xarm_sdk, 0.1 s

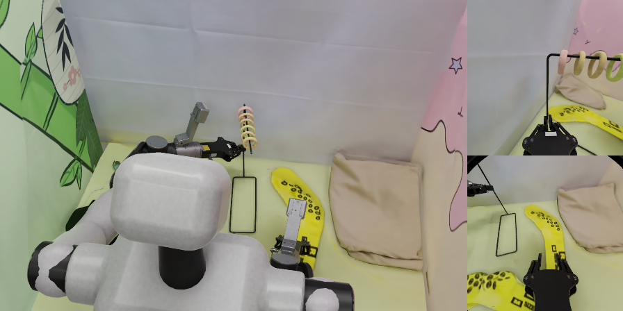R 355 -188 74, 74 -11 -67, -14 -99 0, 36. L 616 -9 119, 45 -85 -28, -85 -51 16, 4. Camera -360 -133 1241, 64 10 -76, 15 -99 0
right.set_servo_cartesian([355.3, -187.5, 73.7, 179.7, -48.0, -7.8])
right.set_gripper_position(438)
left.set_servo_cartesian([616.1, -9.4, 118.6, 150.6, -71.2, -31.0])
left.set_gripper_position(48)

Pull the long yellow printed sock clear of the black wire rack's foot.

right.set_servo_cartesian([357.4, -189.4, 82.2, 179.8, -48.1, -8.1])
right.set_gripper_position(439)
left.set_servo_cartesian([616.0, -9.8, 118.8, 150.6, -71.2, -31.0])
left.set_gripper_position(0)
